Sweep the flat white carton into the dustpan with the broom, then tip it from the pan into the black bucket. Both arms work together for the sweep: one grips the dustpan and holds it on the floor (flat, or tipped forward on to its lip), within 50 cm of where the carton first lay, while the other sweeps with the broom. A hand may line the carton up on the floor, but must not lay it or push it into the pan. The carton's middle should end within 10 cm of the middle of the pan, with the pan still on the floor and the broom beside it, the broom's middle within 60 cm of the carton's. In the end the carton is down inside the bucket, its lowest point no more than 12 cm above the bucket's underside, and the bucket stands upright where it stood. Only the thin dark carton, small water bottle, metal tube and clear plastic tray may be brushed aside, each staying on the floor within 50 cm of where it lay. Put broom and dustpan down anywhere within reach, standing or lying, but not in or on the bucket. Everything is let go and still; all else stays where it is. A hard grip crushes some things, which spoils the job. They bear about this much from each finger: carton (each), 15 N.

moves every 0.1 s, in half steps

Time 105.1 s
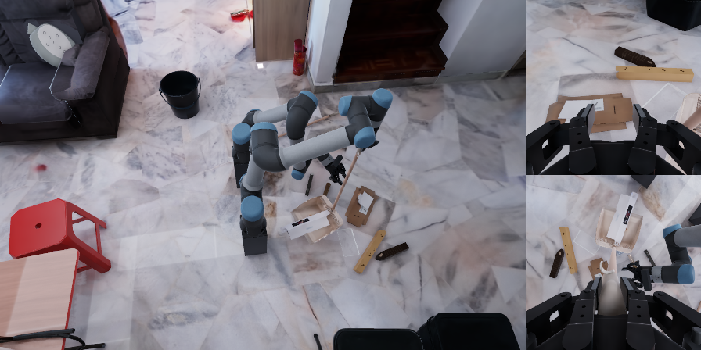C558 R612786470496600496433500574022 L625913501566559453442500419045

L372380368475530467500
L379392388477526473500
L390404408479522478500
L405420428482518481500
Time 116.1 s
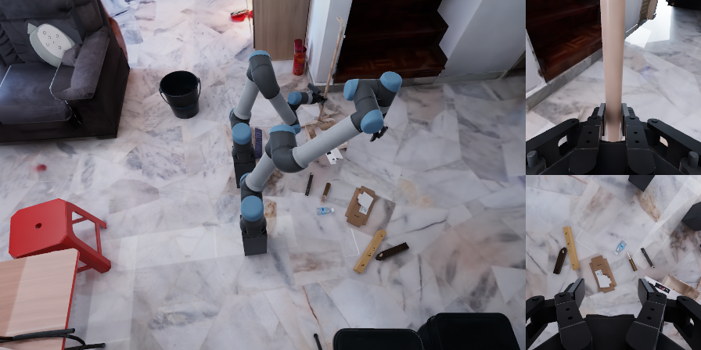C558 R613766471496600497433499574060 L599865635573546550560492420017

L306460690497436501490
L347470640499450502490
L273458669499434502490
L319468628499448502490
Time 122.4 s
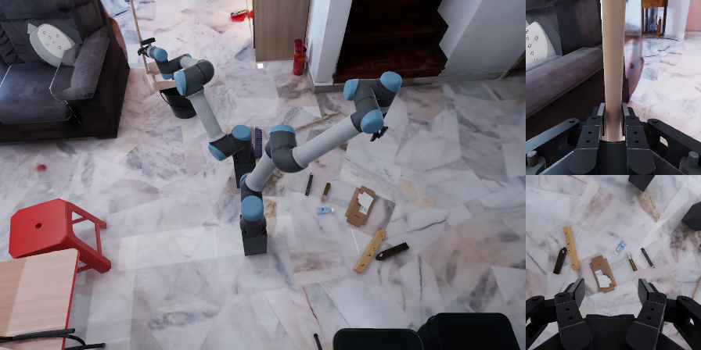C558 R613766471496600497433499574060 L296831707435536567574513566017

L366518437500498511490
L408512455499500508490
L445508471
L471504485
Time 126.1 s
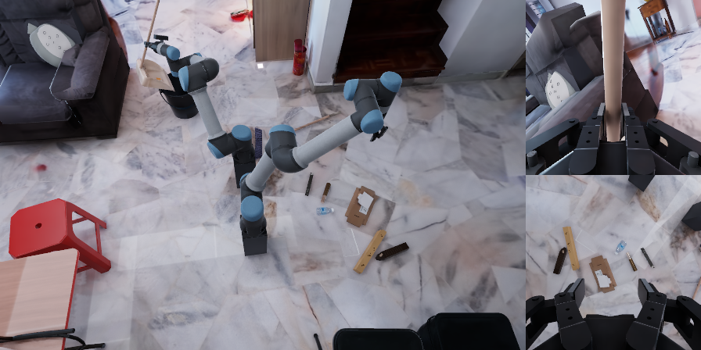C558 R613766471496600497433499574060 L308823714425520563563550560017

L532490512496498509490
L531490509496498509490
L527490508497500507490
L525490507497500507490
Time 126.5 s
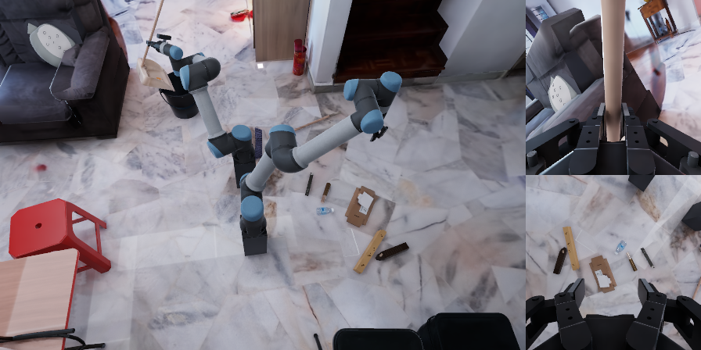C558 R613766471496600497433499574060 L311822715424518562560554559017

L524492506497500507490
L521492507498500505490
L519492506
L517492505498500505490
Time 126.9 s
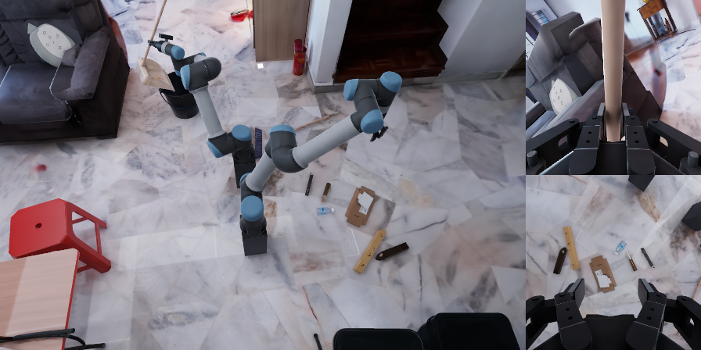C558 R613766471496600497433499574060 L313822716423517562559556558017

L518492504
L516492503
L514492502
L514492502500500504490
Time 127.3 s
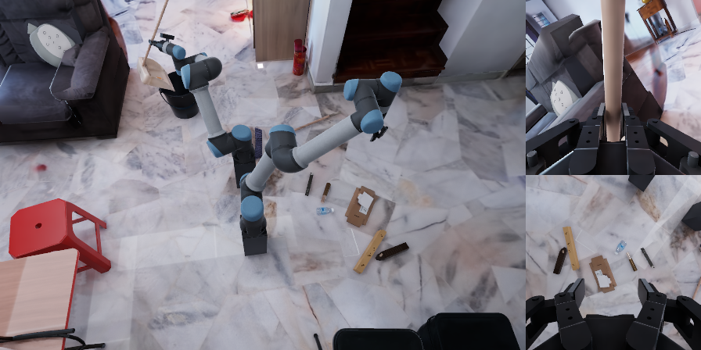C558 R613766471496600497433499574060 L315822717423516562558557558017

L513492501
L513494501
L513494501498498504490
L512496503
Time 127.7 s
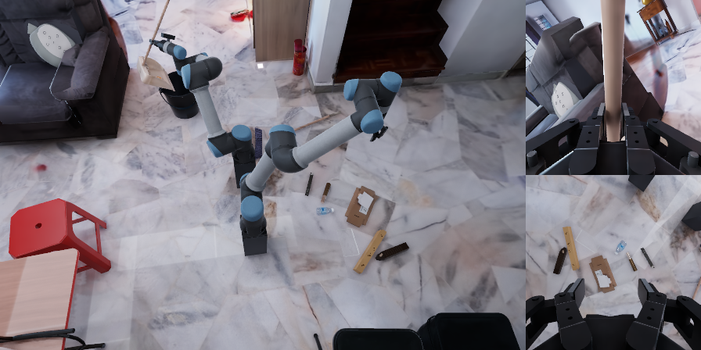C558 R613766471496600497433499574060 L316822718423515562558558558017

L512496503
L510496502
L510496502498500504490
L511496500
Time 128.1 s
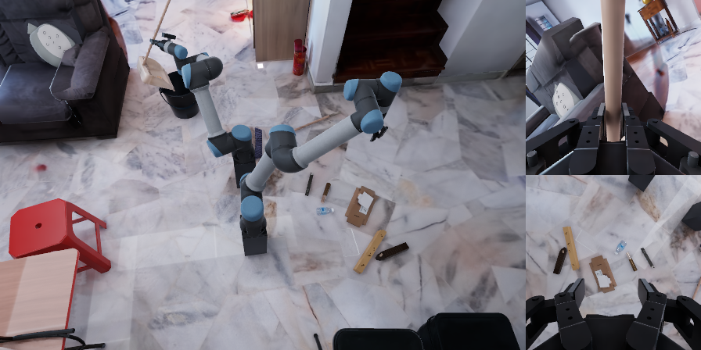C558 R613766471496600497433499574060 L317821718422515561557559558017

L511496500
L511498500
L509498500
L507496499
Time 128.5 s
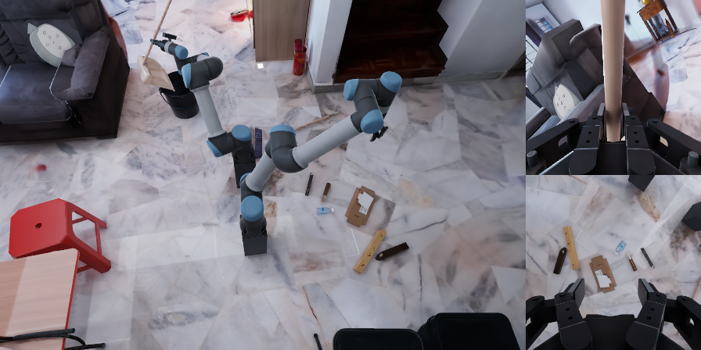C558 R613766471496600497433499574060 L317821718422515561556560557017

L505496498
L504496500
L503496499
L503496499
hold
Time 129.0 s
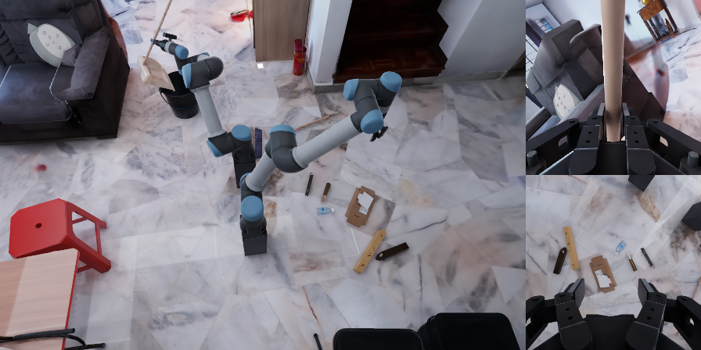C558 R613766471496600497433499574060 L318821718422514561556560557017

hold
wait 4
L497500492499502497490
L490496467496504489490
L484494427491508476490
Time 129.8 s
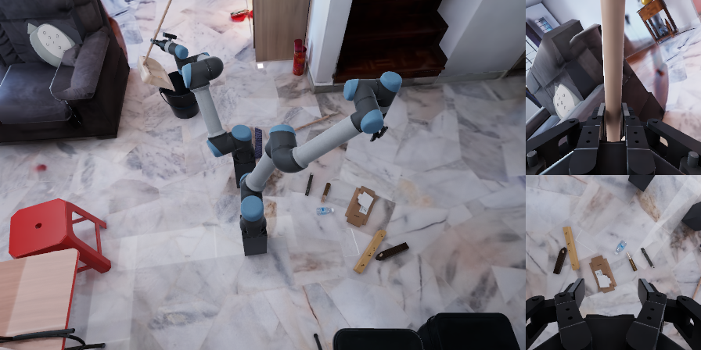C558 R613766471496600497433499574060 L318821717423516562557559557017

L483496379486512461490
L491504326483514444490
L513516276481514428490
L544530235483512414490
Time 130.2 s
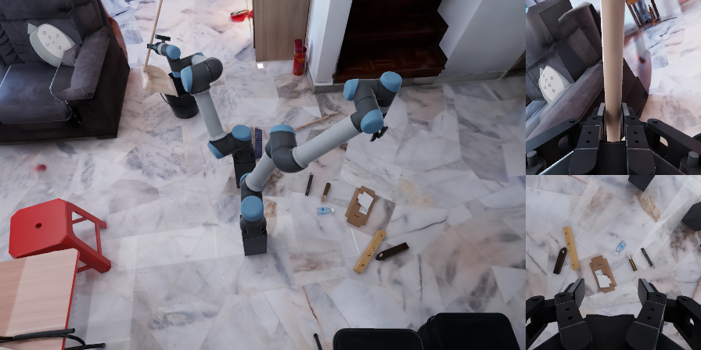C558 R613766471496600497433499574060 L316820699432535564571550549017

L546530284487508429490
L574538270492504424490
L598544270495500421490
L616548269496496420490
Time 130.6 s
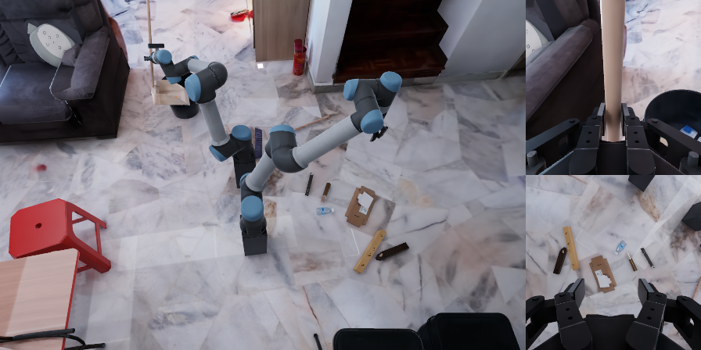C558 R613766471496600497433499574060 L324824671448557564585527545017

L598540320498496436490
L596536345499494443490
L576528385500494456490
L553520423500496470490
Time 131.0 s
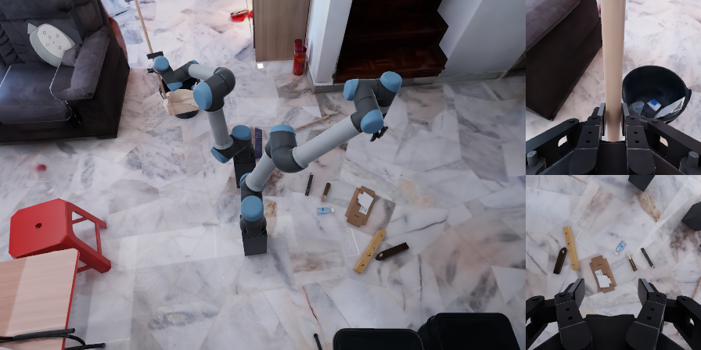C558 R613766471496600497433499574060 L335828651462569562588506547017

L534514452500498480490
L518510473500498489490
L510506487
L505506493
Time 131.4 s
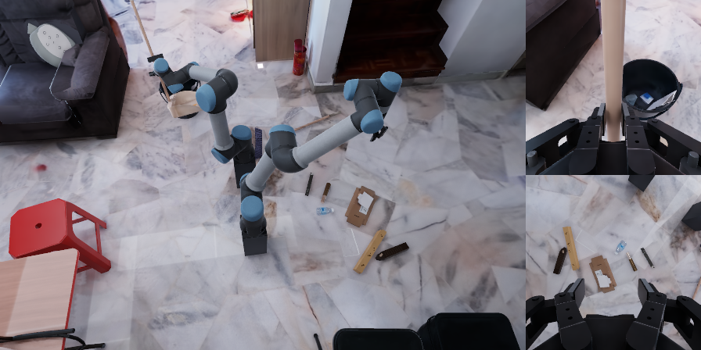C558 R613766471496600497433499574060 L339829647466570562588501548017

L502504496
L501504498
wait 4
L497504503
L490514507502502501490
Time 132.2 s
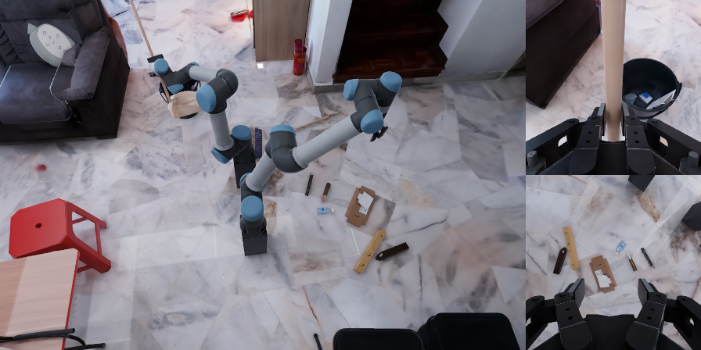C558 R613766471496600497433499574060 L339830646466571562588500548017

L480530515503502503490
L468548523507502505490
L457570529508502506490
L448592534512502507490
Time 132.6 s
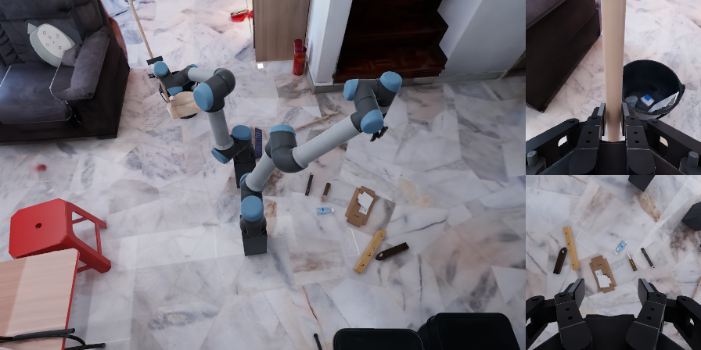C558 R613766471496600497433499574060 L335835649466569564588500547017

L441614535514502508490
L438634536516504509490
L440652533518504510490
L443666525519506512490
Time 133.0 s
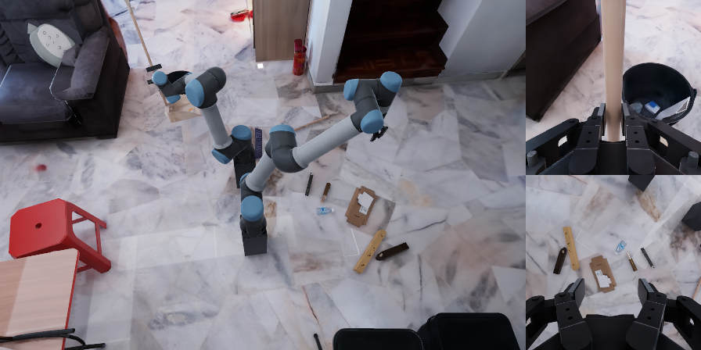C558 R613766471496600497433499574060 L328850653464563569589500546017

L452678516519506512490
L463688506520506513490
L475692493520506515490
L488694482520506515490
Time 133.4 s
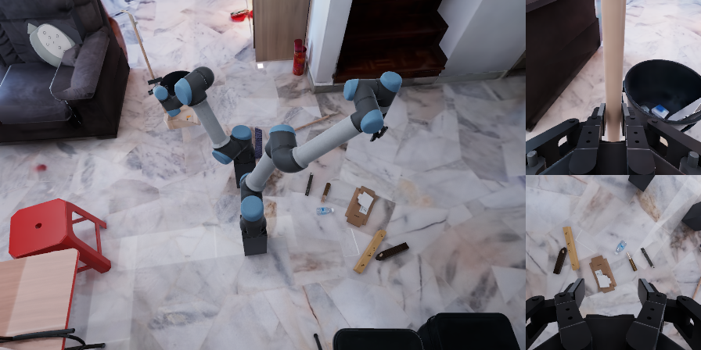C558 R613766471496600497433499574060 L323871654463556574590501544017

L502690470520506515490
L517684462520506515490
L529676454517506516490
L538664447517506516490
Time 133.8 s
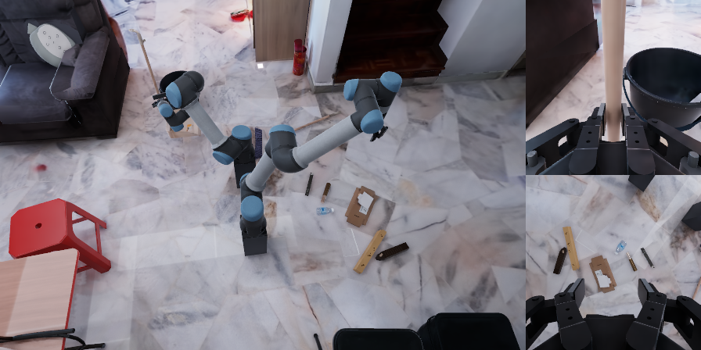C558 R613766471496600497433499574060 L323891651461548579590503543017

L546650444515506515490
L551632444513504515490
L554614447512504512490
L549596452510504511490
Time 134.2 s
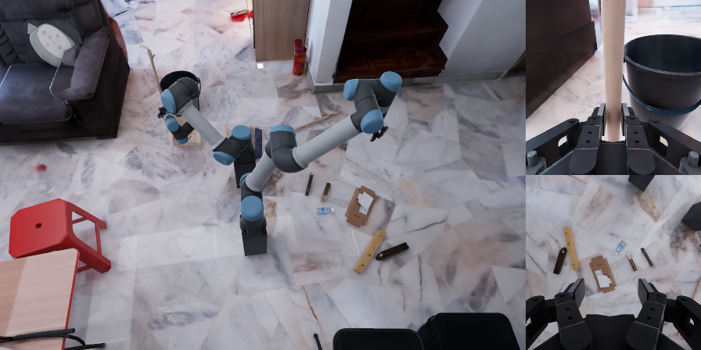C558 R613766471496600497433499574060 L329910644460540583591506541017

L544576460508504508490
L533554469506502507490
L522536479
L514520489
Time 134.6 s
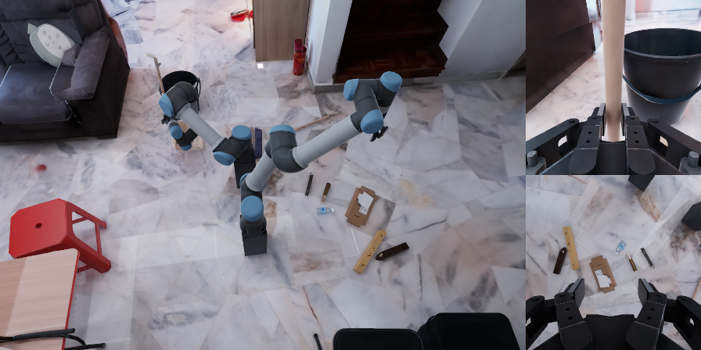C558 R613766471496600497433499574060 L334917640460536584591507540017

L507512494
L503506497
L503504499
hold
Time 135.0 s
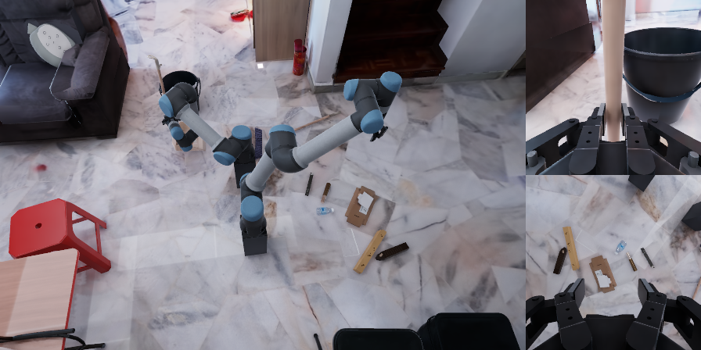C558 R613766471496600497433499574060 L334918640460536584591508540017

hold
hold
L500504500
L500506500
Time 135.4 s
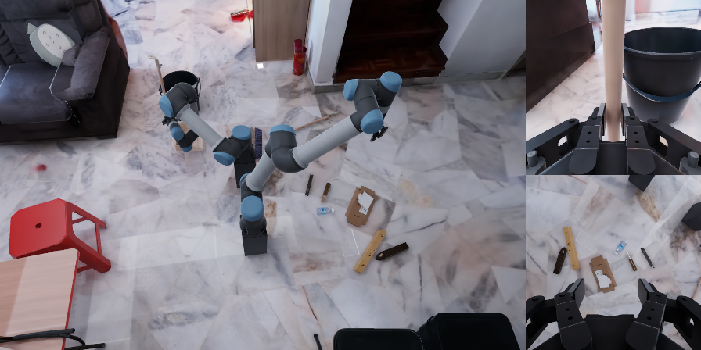C558 R613766471496600497433499574060 L334918639460536584591508540017

L500508500
L500510500
L499508502
L499508502
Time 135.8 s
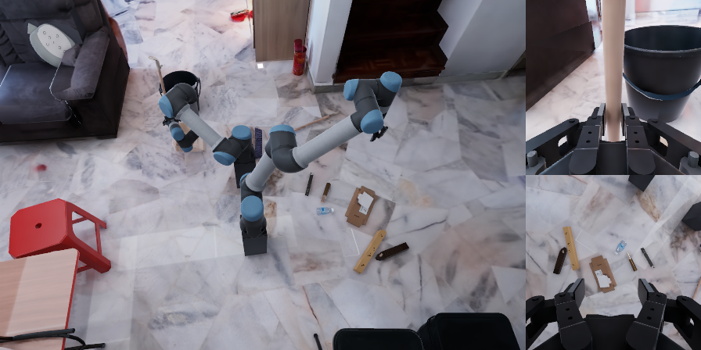C558 R613766471496600497433499574060 L335920639460536584591508540017

L497506501
L497506501
L497506501
L499506502
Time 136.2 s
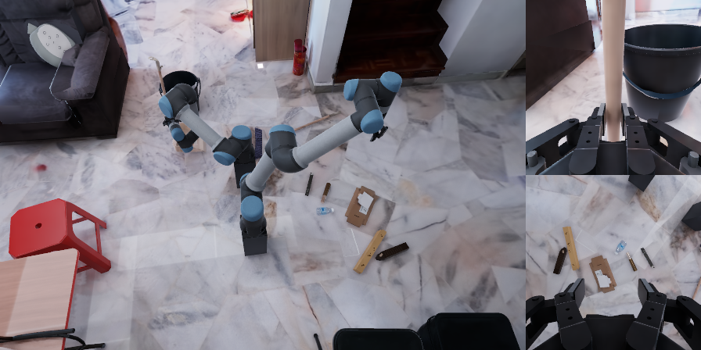C558 R613766471496600497433499574060 L335921639460536584591508540017

L499506502
L499506502
L497506501
L497506501
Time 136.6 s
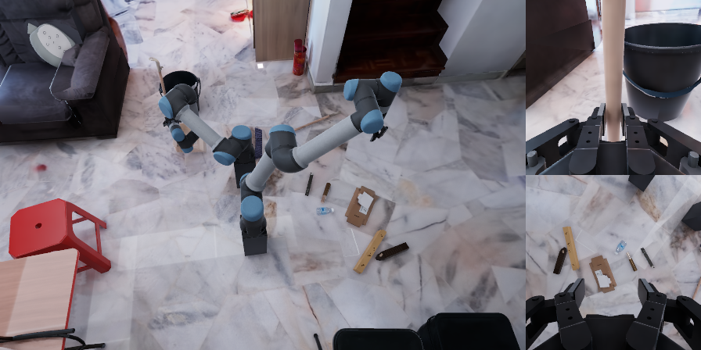C558 R613766471496600497433499574060 L335922639460536584591508540017

L497504501
L497502501
L497502501
L497500501
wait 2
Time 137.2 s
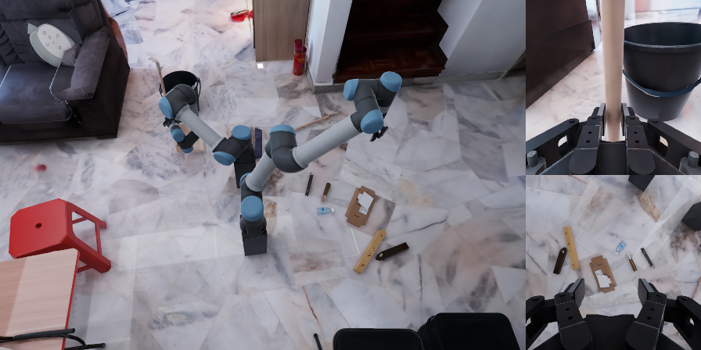C558 R613766471496600497433499574060 L335922639460536584591508540017

L500498500500502500540
L501498498500502500540
L507496490500502500540
L509492484500500500540
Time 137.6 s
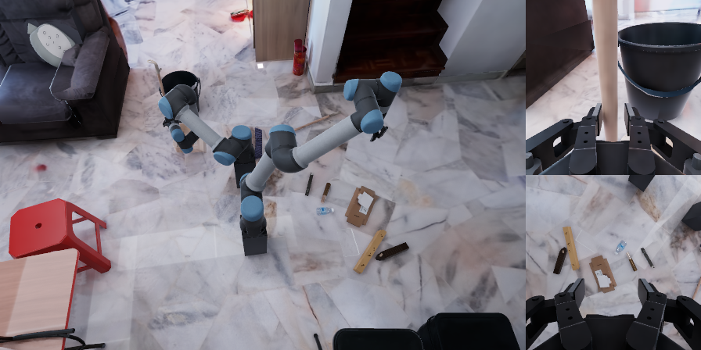C558 R613766471496600497433499574060 L335922639460536585592508540033

L511490479500500500534
L512488477500500500520
L510488476500500500506
L510488478
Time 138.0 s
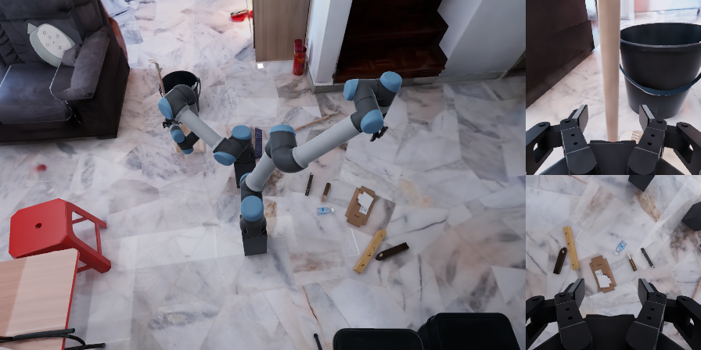C558 R613766471496600497433499574060 L336921636460536585592508540060

L509488480
L510488482
L509490484
L508490486
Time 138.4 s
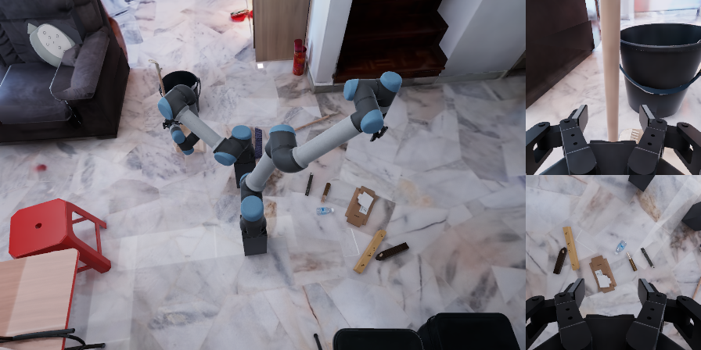C558 R613766471496600497433499574060 L337920634460536585592508540060

L507490488
L507490488
L507492490
L505492489
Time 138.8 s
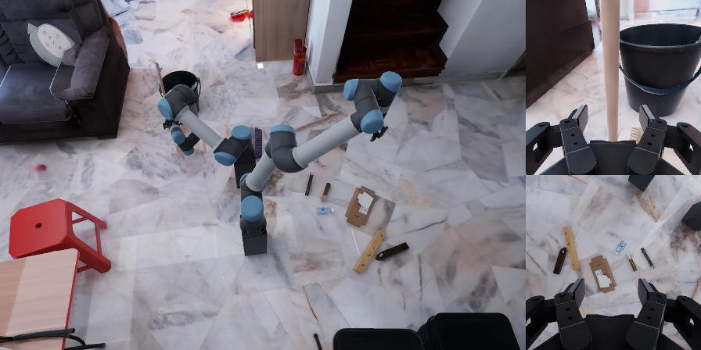C558 R613766471496600497433499574060 L337920633460536585592508540060

L504492491
L504492491
L506494492
L505494493
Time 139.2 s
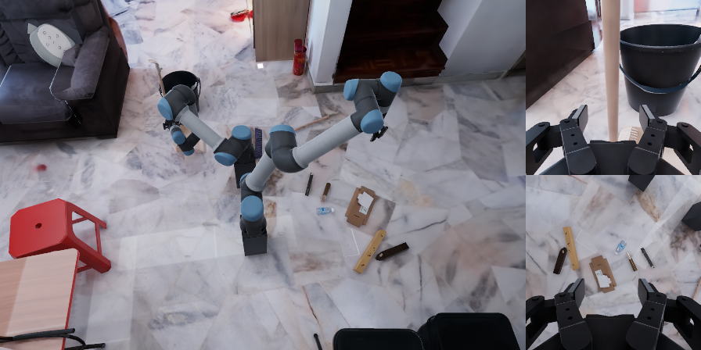C558 R613766471496600497433499574060 L338919632460536585592508540060

L505494493
L505494493
L505494493
L506492492
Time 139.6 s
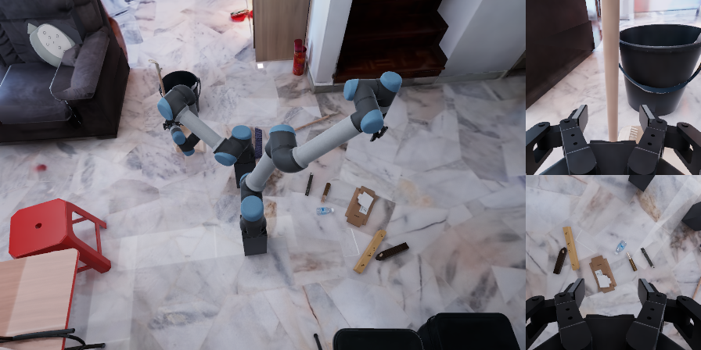C558 R613766471496600497433499574060 L338919631460536585592508540060

L504492491
L503492493
L502494495
L502496496
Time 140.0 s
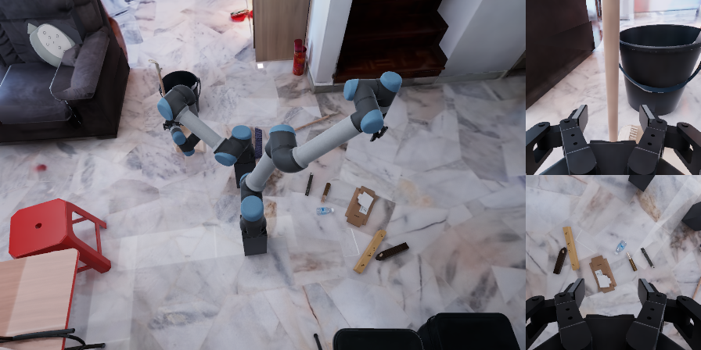C558 R613766471496600497433499574060 L339919630460536585592508540060

L503496497
L503496499
hold
hold
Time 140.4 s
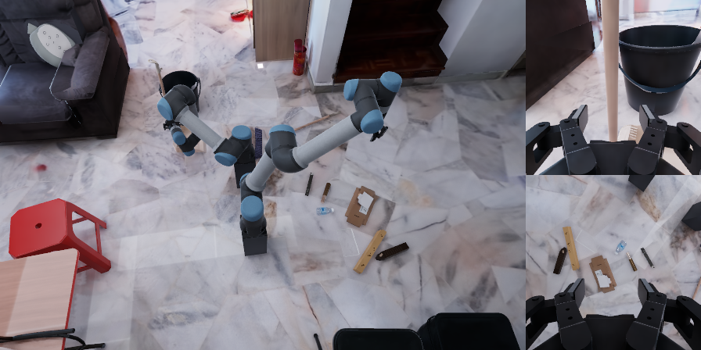C558 R613766471496600497433499574060 L339918630460536585592508540060

hold
hold
hold
hold
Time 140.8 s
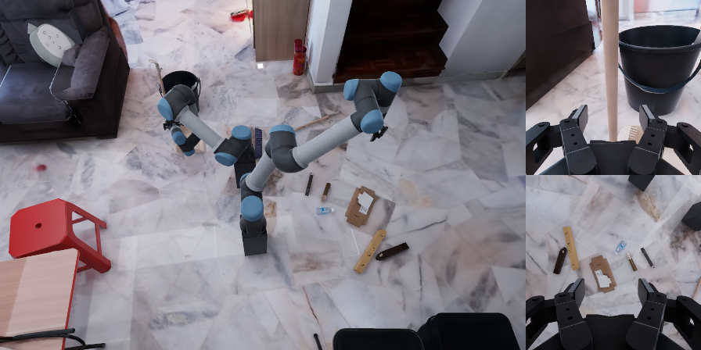C558 R613766471496600497433499574060 L339918630460536585592508540060

hold
hold
hold
hold
